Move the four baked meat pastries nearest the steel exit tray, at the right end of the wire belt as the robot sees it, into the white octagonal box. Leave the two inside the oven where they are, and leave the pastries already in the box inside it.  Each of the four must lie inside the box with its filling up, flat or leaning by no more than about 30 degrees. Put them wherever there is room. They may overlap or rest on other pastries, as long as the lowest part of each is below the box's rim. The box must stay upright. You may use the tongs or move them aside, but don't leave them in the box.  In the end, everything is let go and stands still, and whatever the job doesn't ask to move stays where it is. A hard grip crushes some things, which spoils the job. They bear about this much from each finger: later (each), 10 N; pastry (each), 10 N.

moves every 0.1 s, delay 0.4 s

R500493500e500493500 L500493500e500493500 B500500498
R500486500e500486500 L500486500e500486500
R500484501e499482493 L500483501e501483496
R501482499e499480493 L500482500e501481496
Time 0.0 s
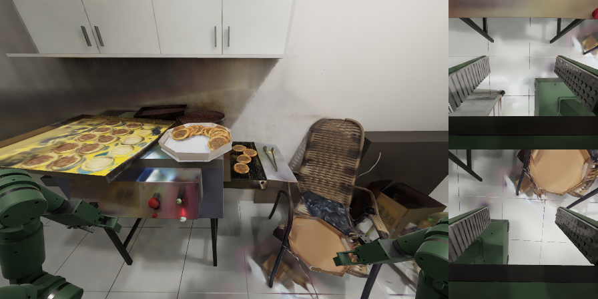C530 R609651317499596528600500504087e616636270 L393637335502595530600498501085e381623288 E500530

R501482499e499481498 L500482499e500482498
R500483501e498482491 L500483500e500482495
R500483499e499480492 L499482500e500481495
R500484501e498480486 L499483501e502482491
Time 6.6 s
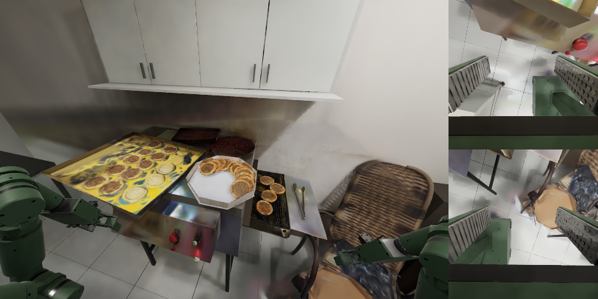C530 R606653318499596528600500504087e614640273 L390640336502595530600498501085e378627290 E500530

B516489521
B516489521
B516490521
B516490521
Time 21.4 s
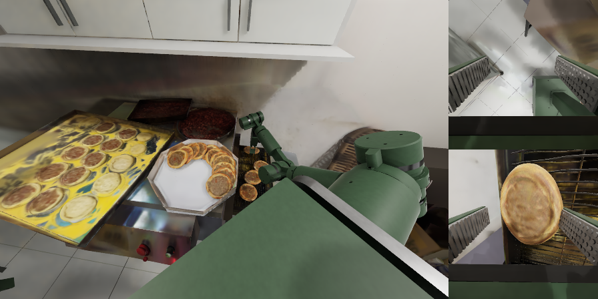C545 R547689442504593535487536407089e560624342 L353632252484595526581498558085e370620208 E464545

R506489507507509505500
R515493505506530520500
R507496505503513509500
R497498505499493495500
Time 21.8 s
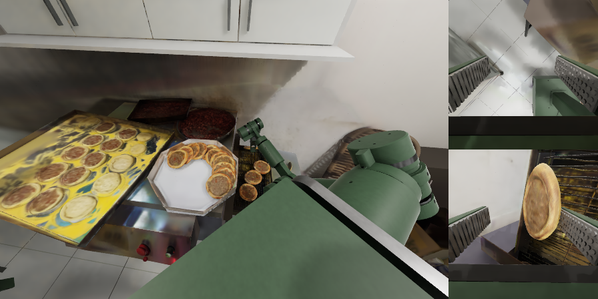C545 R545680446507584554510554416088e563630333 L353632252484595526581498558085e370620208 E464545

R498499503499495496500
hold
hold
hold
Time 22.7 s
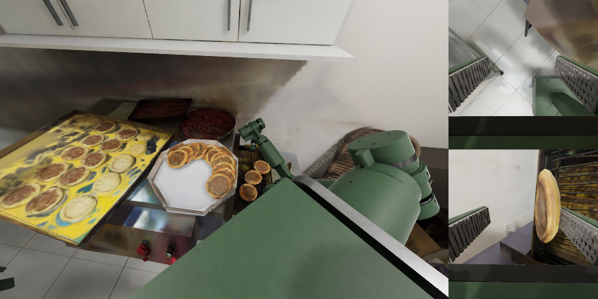C545 R548677449508582557489557419081e563631331 L353632252484595526581498558085e370620208 E464545

R499505496499500500483
R499507496499500500481
R500509498499500501495
R500507498
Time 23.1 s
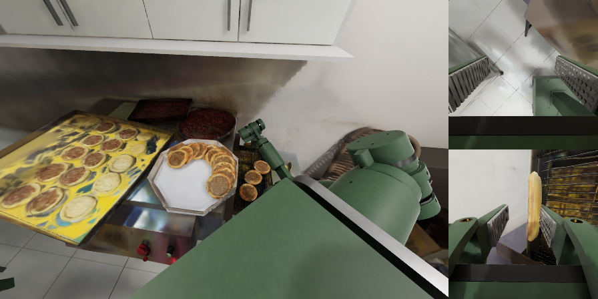C545 R548678445508583556489556418036e563632330 L353632252484595526581498558085e370620208 E464545

R500504499
hold
hold
R500498499500500500493
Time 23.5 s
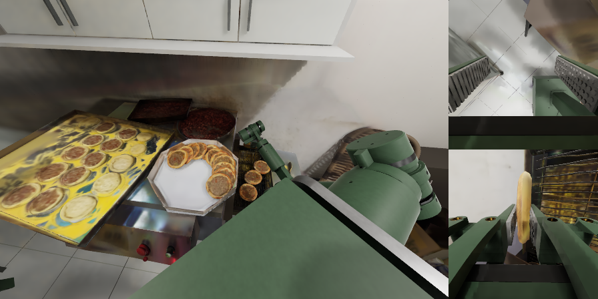C545 R548681444507584554488555417016e563632329 L353632252484595526581498558085e370620208 E464545

R500497498500500500493
hold
hold
hold
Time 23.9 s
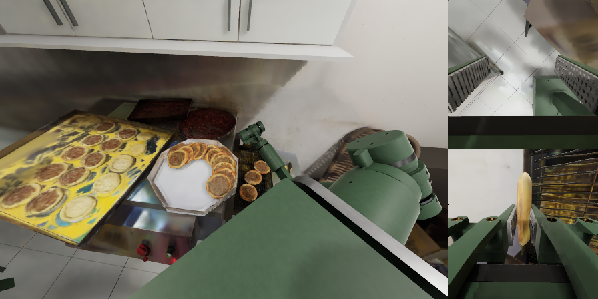C545 R548682444507584554488555417014e563632329 L353632252484595526581498558085e370620208 E464545

hold
R500496498
R499492496
R498481490
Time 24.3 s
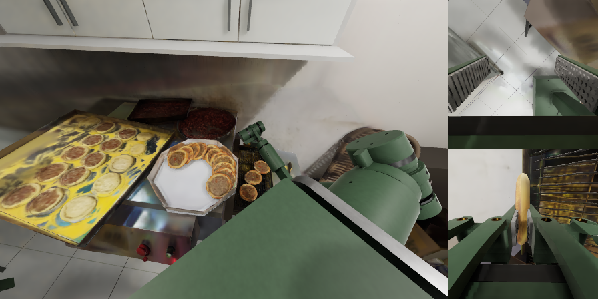C545 R548681444507584554488555417010e563632329 L353632252484595526581498558085e370620208 E464545

R498472485501499500500
R496461480502497500500
R496453475503496500500
R495447472504496500500
R495444469505495500500
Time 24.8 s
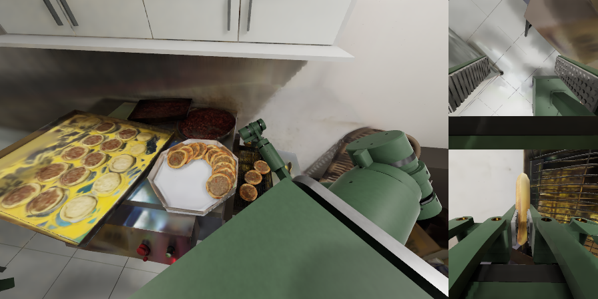C545 R547673440507583555489555417010e562633327 L353632252484595526581498558085e370620208 E464545

R493444469505494500500
R492444468505494500500
R485446468505493501500
R479450467505492501500
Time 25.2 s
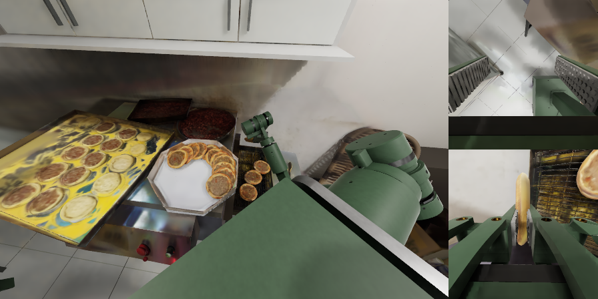C545 R546650427503580560495560420010e559632325 L353632252484595526581498558085e370620208 E464545

R471453465506491501500
R465457464505490501500
R462461463505490500500
R459464463505490501500
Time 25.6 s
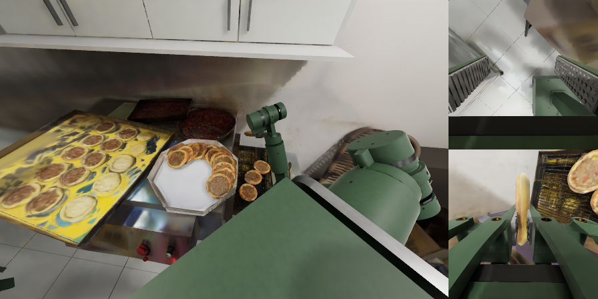C545 R540627411497576565503565424010e552629327 L353632252484595526581498558085e370620208 E464545

R456473462503492501500
R453479462502494500500
R450488461501496500500
R448495462
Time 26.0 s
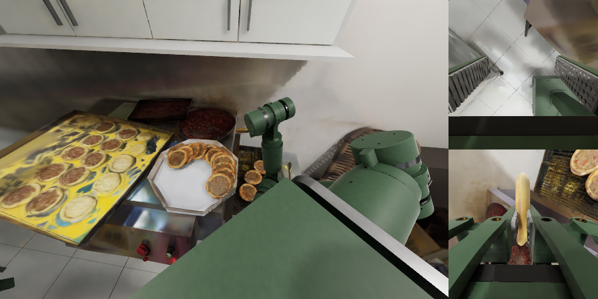C545 R524610394486571569514570430010e540622327 L353632252484595526581498558085e370620208 E464545

R449503464499498500500
R449507466
R451511469498498500500
R452515471497498499500
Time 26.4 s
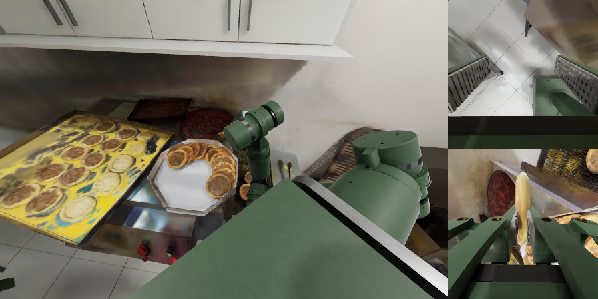C545 R502604378482570570517572433010e528617318 L353632252484595526581498558085e370620208 E464545

R460514476498498499500e495496494
R467511481498498499500e497496504
R478506489
R487504492
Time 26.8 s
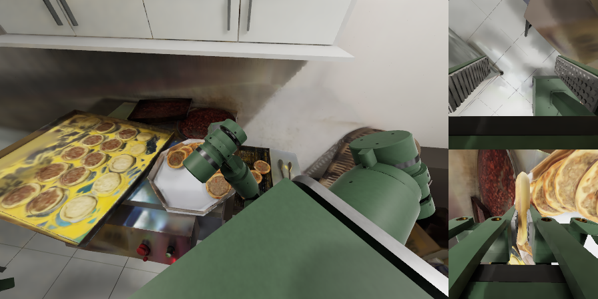C545 R480609364480572567519570431010e523616306 L353632252484595526581498558085e370620208 E464545

R494502496e500499506
Re501499509
hold
hold
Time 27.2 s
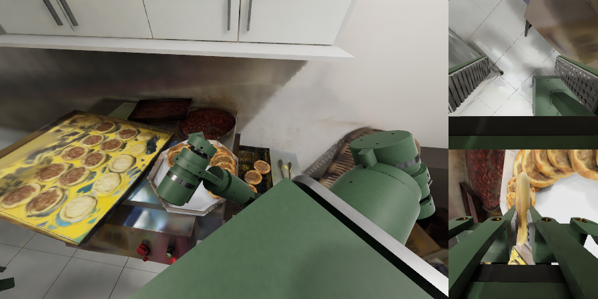C545 R469613358480573566521569430010e521614304 L353632252484595526581498558085e370620208 E464545

hold
hold
hold
R500504500
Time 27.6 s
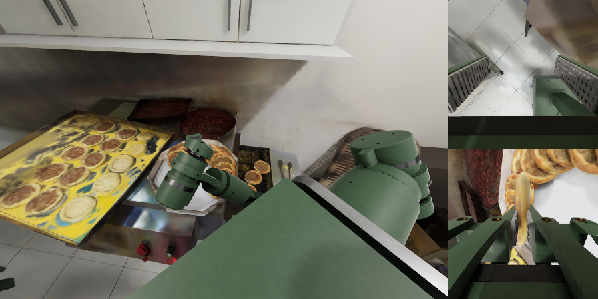C545 R469613357480573566521569430010e521614305 L353632252484595526581498558085e370620208 E464545

R500509500
R501517500499499500500
R501522500498499500500e513510511
R501518500e510506514
R501511502
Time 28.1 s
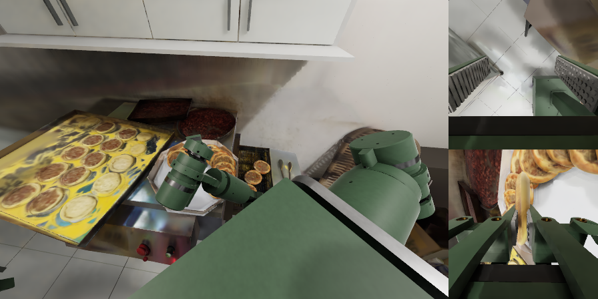C545 R469615357480573565521568430010e523616306 L353632252484595526581498558085e370620208 E464545

R500507500500500499517
R500504499499500499517
R502507495498500500528
R503512490496501499519e504502504
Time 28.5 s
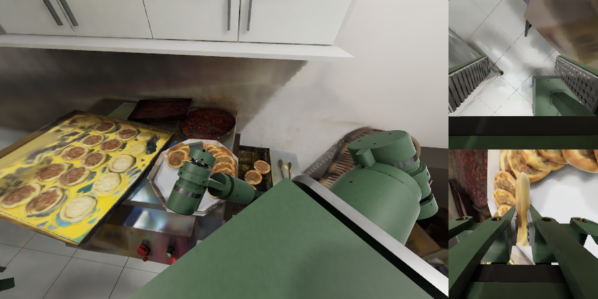C545 R469622358479574564522567429010e527619308 L353632252484595526581498558085e370620208 E464545

R504515487495500498528e502500505
R505514487495500498519
R504512487493500498526
R503509487493500498517
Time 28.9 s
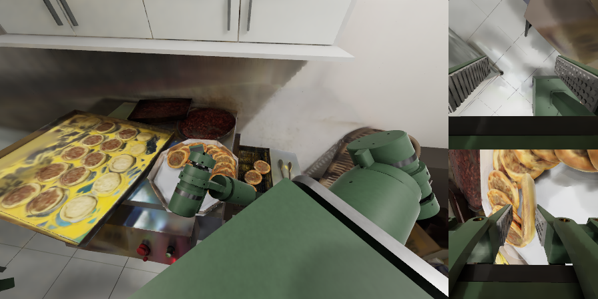C545 R469626355481577561522564427039e528620307 L353632252484595526581498558085e370620208 E464545

R501491496497500499524
R498474505500500500516e485481517
R498483504500500500511e491487515
R499495502
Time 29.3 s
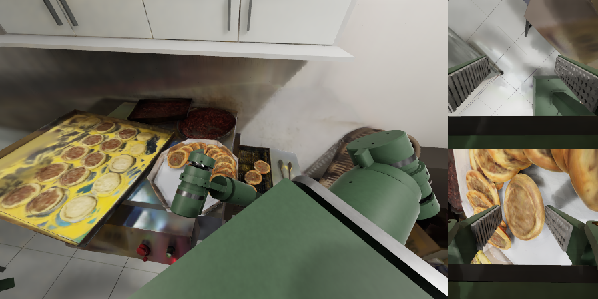C545 R471631349483583554524556421069e527619308 L353632252484595526581498558085e370620208 E464545

hold
hold
hold
R499493503501500501500
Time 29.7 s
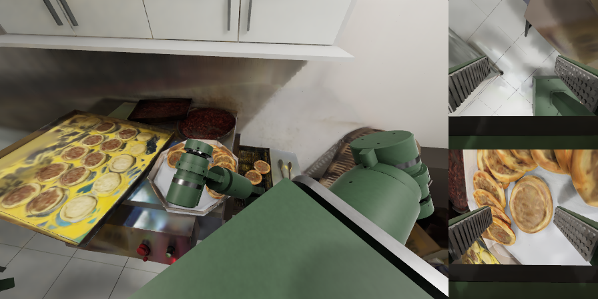C545 R471625350483583553524556421083e524615311 L353632252484595526581498558085e370620208 E464545

R499487506502500501500
R505481512503501501500
R511476518504502501500
R524479526505504501500e504493526
R535483531504506501500e510498529
R546491534503507500500
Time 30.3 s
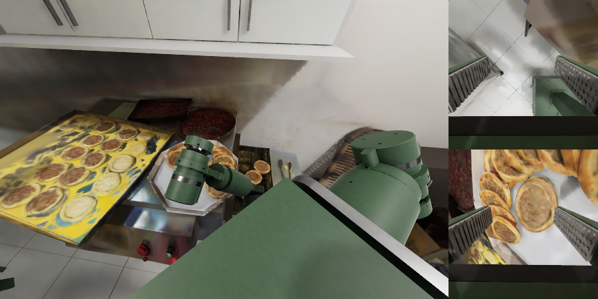C545 R472620353483581556523558422083e523614314 L353632252484595526581498558085e370620208 E464545

R553499535502508500500
R555501535502509500500
R556500535502509500500
R556500535502509500500e526510516
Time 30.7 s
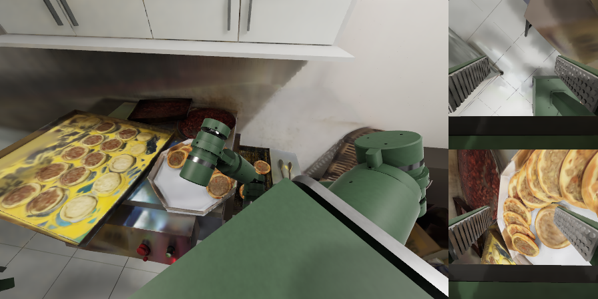C545 R487613366487578562516563424083e527612324 L353632252484595526581498558085e370620208 E464545

R556500535502509500500e527510513
R554506532500512501500
R554510530498516502500
R551518523495523503500
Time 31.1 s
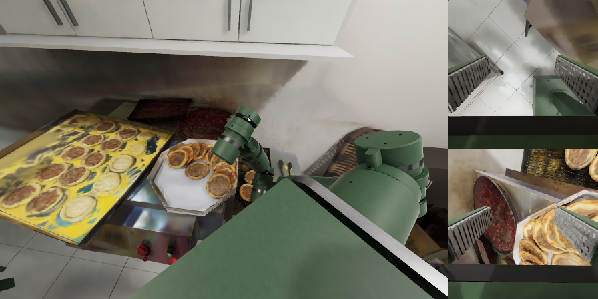C545 R511613382496576565505565425083e539616334 L353632252484595526581498558085e370620208 E464545

R548526518492528504500
R546534514489532505500e502506495
R544540511488537506500e496503495
R537544508489536508500
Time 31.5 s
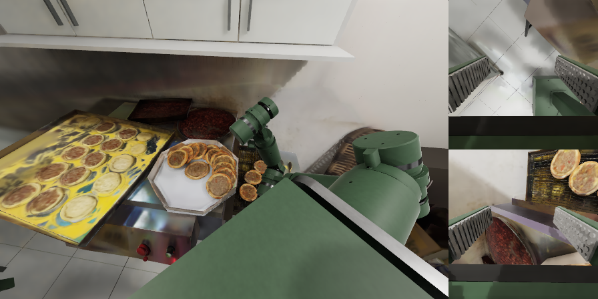C545 R535618395510578562483563424083e548620339 L353632252484595526581498558085e370620208 E464545

R532545508490535509500
R521550508494533510500
R511553508498531510500
R504557506501530510500
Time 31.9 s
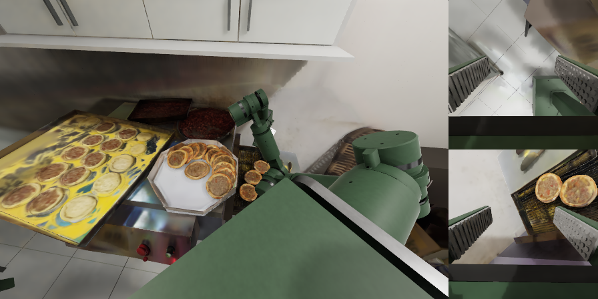C545 R554635400529589537438546437083e550622338 L353632252484595526581498558085e370620208 E464545

R498559506503529511500
R497553504502525510500
R498545503502521508500
R499531502501514505500
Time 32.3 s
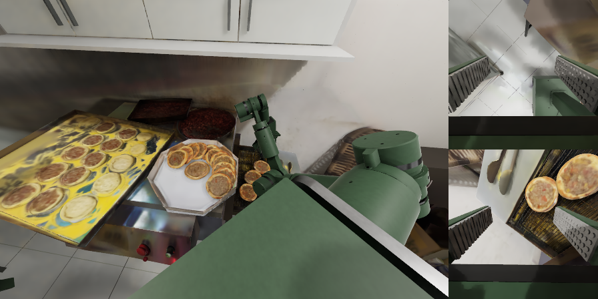C545 R560659405527594519408531476083e550625335 L353632252484595526581498558085e370620208 E464545

R499519500500508503500
R499508500501504502500
hold
hold
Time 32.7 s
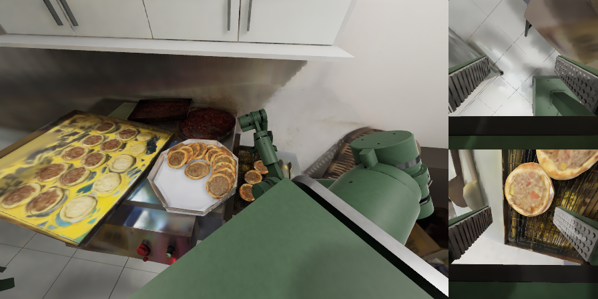C545 R559678407520597515402519507083e550628329 L353632252484595526581498558085e370620208 E464545

hold
hold
R499503499497500500500
R498507498495500500500
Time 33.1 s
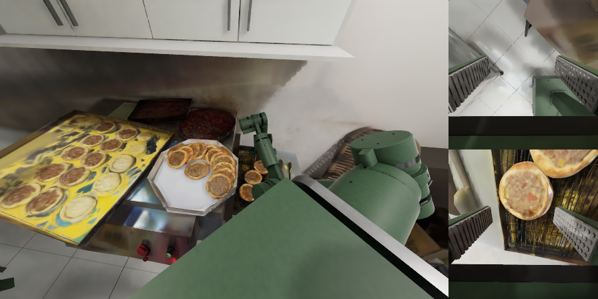C545 R559680407519597515402518511083e550628329 L353632252484595526581498558085e370620208 E464545

R497512498493500500500
R496517496491500501500
R497520497493500501500
R498523499494500500500
R499520499497501500500
R500516500
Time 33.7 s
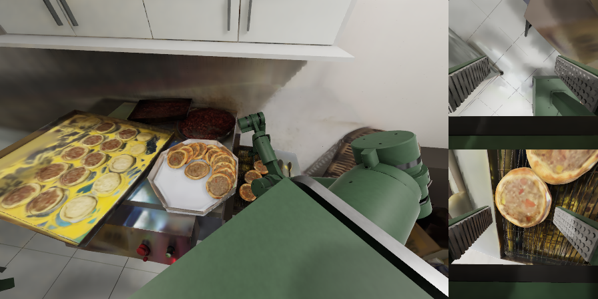C545 R557686405519598504402518509083e550627332 L353632252484595526581498558085e370620208 E464545

R501512499
R501506499
R506502499
R511501499
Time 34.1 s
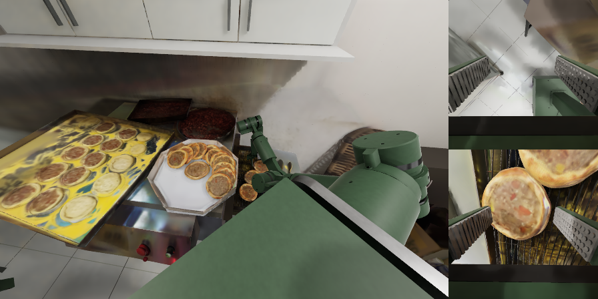C545 R557695405518598499402518509083e551626334 L353632252484595526581498558085e370620208 E464545

R511500499
R509500499
R503501500500499502500
R498501500500499503500
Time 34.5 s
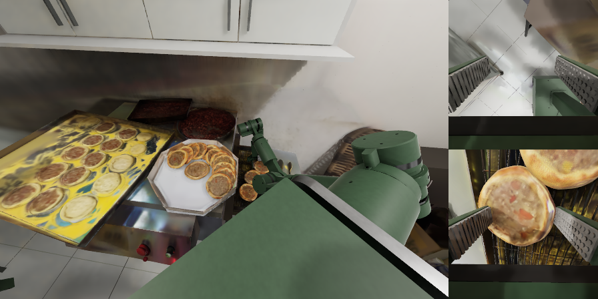C545 R559697405518598499402518509083e552627334 L353632252484595526581498558085e370620208 E464545

R498503500500500505500
R500506500501500507500
R501503500501500504500
hold
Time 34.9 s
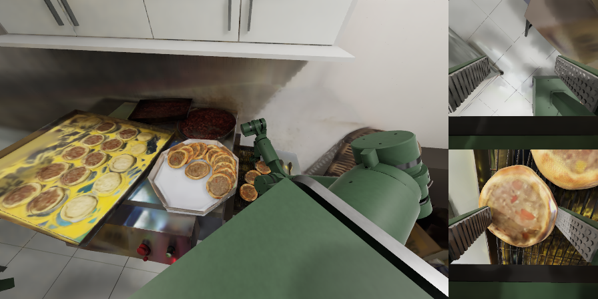C545 R561697405516599499402516508084e554628333 L353632252484595526581498558085e370620208 E464545

hold
hold
hold
R500501500
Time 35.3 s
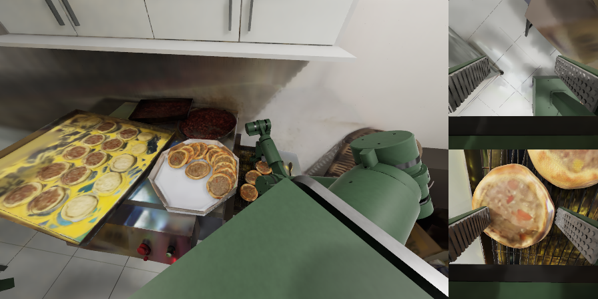C545 R560698405510600500401510509087e555629333 L353632252484595526581498558085e370620208 E464545

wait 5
R501498500499500498500
R501495500499500496500
R504497501
R508501502
R506501501
R502500500
hold
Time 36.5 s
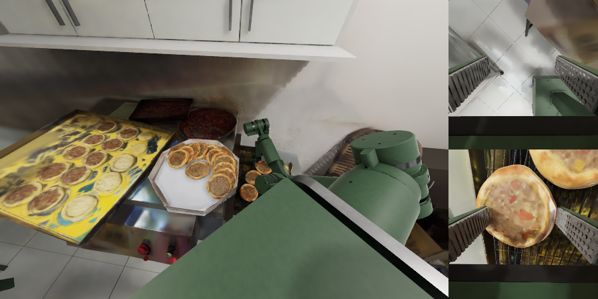C545 R561698405513599499401513509086e554628333 L353632252484595526581498558085e370620208 E464545

hold
R500500501
R498501501
R500501500
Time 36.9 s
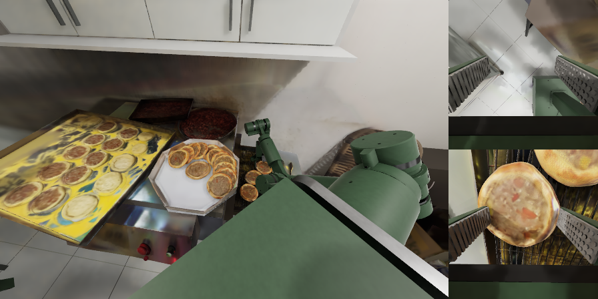C545 R562698405513599499401513508086e555628333 L353632252484595526581498558085e370620208 E464545

R503500500
R503491500500500494500
R503482500499500487500
R503476500499500484500
R504473500499500483500
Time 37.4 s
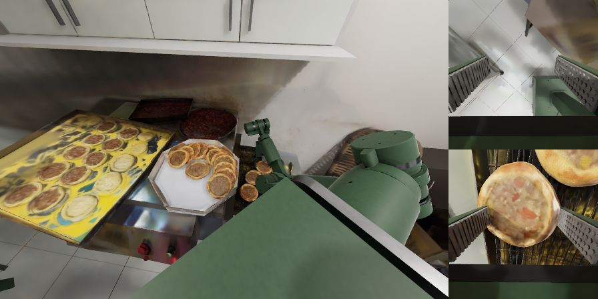C545 R562698405513599499401513508087e554627334 L353632252484595526581498558085e370620208 E464545

R506474502496494484500
R507475505494488485500
R509478506493487487500
R509482505491487490500
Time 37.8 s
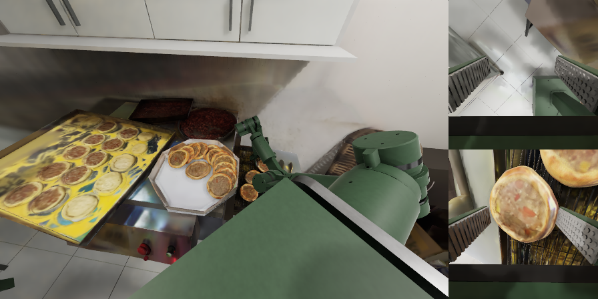C545 R565689405536593497407536508087e551624337 L353632252484595526581498558085e370620208 E464545

R509486495505509493500
R508490486521530495500
R506496492509513498500
R506498501494493500500
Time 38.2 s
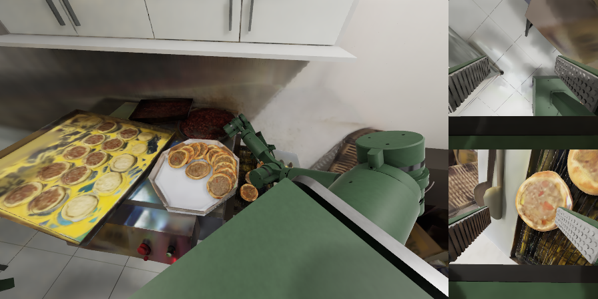C545 R568679406555584495417553485087e548620340 L353632252484595526581498558085e370620208 E464545

R504498503496494500500
hold
hold
hold
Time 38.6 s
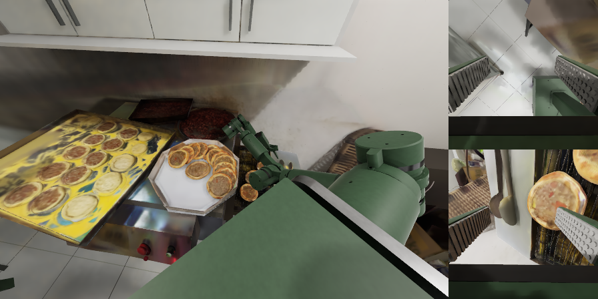C545 R572677403557582495419557508086e547620339 L353632252484595526581498558085e370620208 E464545

R499504500500500505500
R499507500501500509500
R498513499502500517500
R497520499502500525500
R498521499502500527500
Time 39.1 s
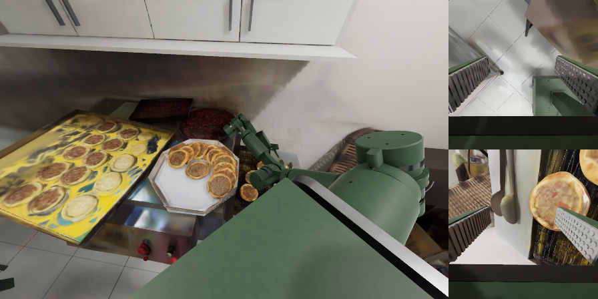C545 R571677404554584496417555507086e549622339 L353632252484595526581498558085e370620208 E464545

R498521499502500528500
R498519499502501524500
R499518499502501521500
R500516500501500514500
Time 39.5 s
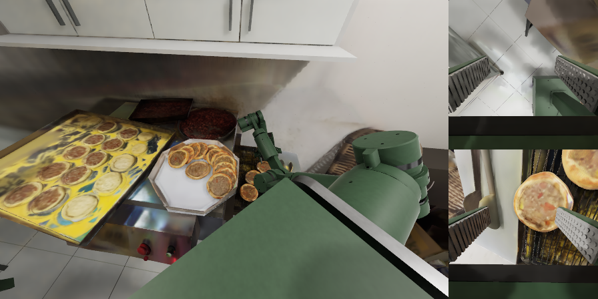C545 R570685404523597498403523507086e555626336 L353632252484595526581498558085e370620208 E464545

R502512500500501506500
R500508499500500503500
R500505499
R498503500
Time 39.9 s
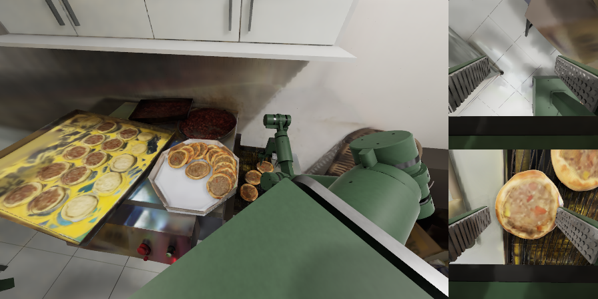C545 R569693403491600501401491508086e561630334 L353632253484595526581498558085e370620208 E464545

R495501501
R491500501
R489499501
R491497501500500497500
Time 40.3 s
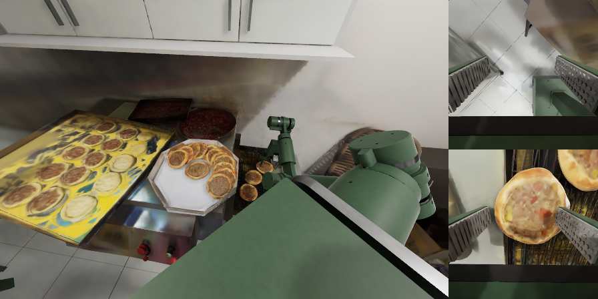C545 R568696403489599501401489508086e562631333 L353632252484595526581498558085e370620208 E464545

R493495501500500494500
R490496501499500489500
R487497502499500485500
R487498502499500487500
